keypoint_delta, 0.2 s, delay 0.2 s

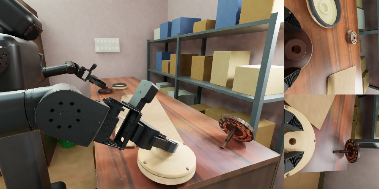R 79 272 416, 68 56 46, 56 1 -83, 46. L -329 295 1326, 82 57 7, 9 -1 -100, 78. Camera 352, 0 27 96, 100 1 0

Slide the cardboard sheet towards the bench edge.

R499505496483504524516503471 L500500500500500495499500504
